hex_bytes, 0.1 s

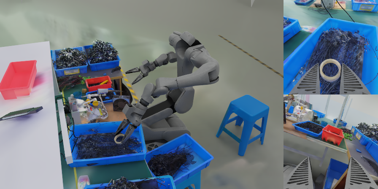R -103 1078 1821, -88 38 -30, -42 -32 85, 119. L -126 1036 1070, -56 76 -34, -52 0 85, 67. Camera 1111, 0 56 83, 100 0 0

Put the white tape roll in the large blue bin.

8008008008008008000327DA7F883F7FA8047FA7CC
